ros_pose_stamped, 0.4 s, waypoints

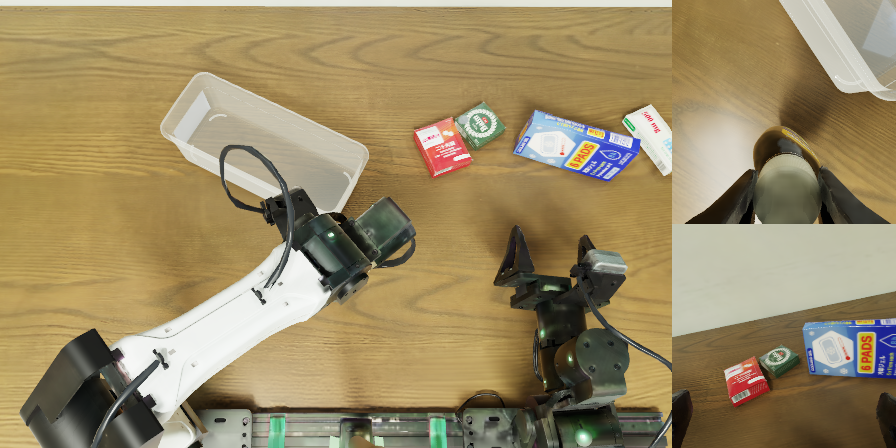R 245 -253 183, 99 -5 -10, -7 -98 -21, 95. L 236 72 136, 36 22 -91, 49 -87 -1, 29. Camera 30 35 893, 32 -1 -95, 0 -100 1
right_pose: {position: {x: 0.2448, y: -0.2535, z: 0.1834}, orientation: {x: -0.737, y: 0.097, z: -0.667, w: 0.054}}
right_gripper: {position: 0.0948}
left_pose: {position: {x: 0.2357, y: 0.0717, z: 0.1363}, orientation: {x: -0.944, y: -0.248, z: -0.207, w: 0.061}}
left_gripper: {position: 0.0285}

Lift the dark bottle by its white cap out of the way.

right_pose: {position: {x: 0.2448, y: -0.2535, z: 0.1835}, orientation: {x: -0.737, y: 0.097, z: -0.667, w: 0.054}}
left_pose: {position: {x: 0.2559, y: 0.1488, z: 0.1538}, orientation: {x: -0.965, y: -0.150, z: -0.215, w: 0.033}}
left_gripper: {position: 0.0235}
